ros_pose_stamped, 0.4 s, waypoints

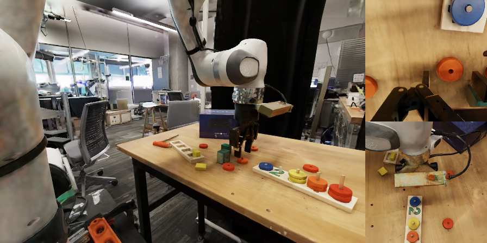R 553 -24 32, 0 2 -100, -100 0 0, 54. Camera 64 -299 254, 62 75 -21, 77 -64 -2
pose: {position: {x: 0.5533, y: -0.0242, z: 0.0322}, orientation: {x: -0.707, y: 0.707, z: 0.006, w: 0.006}}
gripper: {position: 0.0543}

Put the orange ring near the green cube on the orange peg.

pose: {position: {x: 0.5485, y: -0.0240, z: 0.0162}, orientation: {x: -0.701, y: 0.713, z: 0.001, w: 0.000}}
gripper: {position: 0.0545}
